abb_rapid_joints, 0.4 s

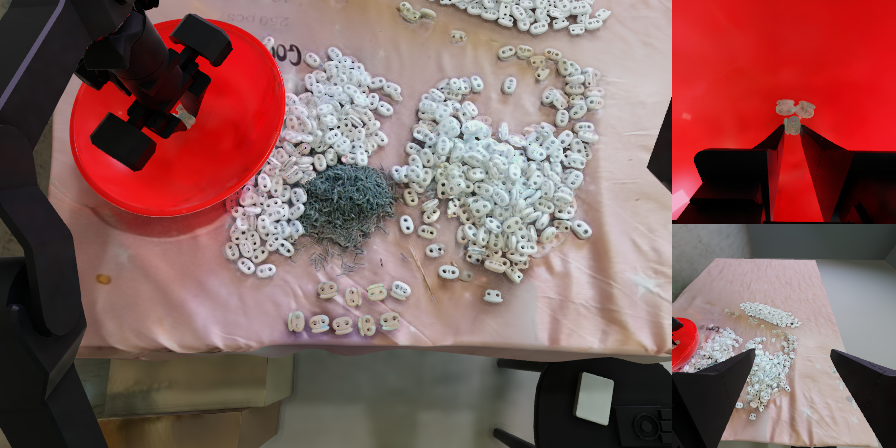R joints 1 69 75 -44 0 0, 352 -223 286, 78 1 -63, 2 -100 0, 86. L joints 1 136 117 -68 -3 -57, 474 252 28, 5 6 -100, 85 -52 1, 15. Camera 185 18 555, 27 7 -96, 2 -100 -7
T_ROB_R: MoveAbsJ [0.7,69.5,74.6,-44.2,0.2,-0.1], vmax, fine, tool0;
T_ROB_R: g_MoveTo 86.0;
T_ROB_L: MoveAbsJ [1.3,136.4,117.5,-68.0,-3.2,-56.8], vmax, fine, tool0;
T_ROB_L: g_MoveTo 14.8;

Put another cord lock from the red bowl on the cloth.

T_ROB_L: MoveAbsJ [1.3,136.0,121.2,-72.2,-3.2,-56.8], vmax, fine, tool0;
T_ROB_L: g_MoveTo 6.5;
